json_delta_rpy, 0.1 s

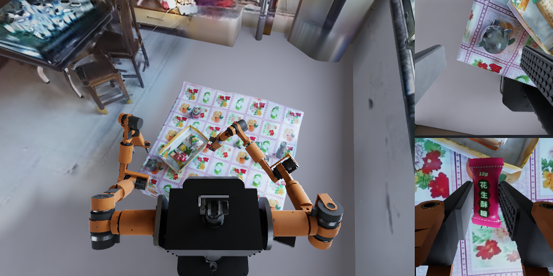R 553 5 74, 21 31 -93, 92 -37 8, 25. L 453 408 209, -2 1 -100, 1 -100 -1, 72. Camera -143 2 1418, 49 2 -87, 1 -100 -2

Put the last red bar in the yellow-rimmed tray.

{"right": {"position": {"x": 0.3, "y": 21.9, "z": 6.1}, "rotation": {"roll": 1.9, "pitch": -0.3, "yaw": -3.2}, "grip": 0.30}}
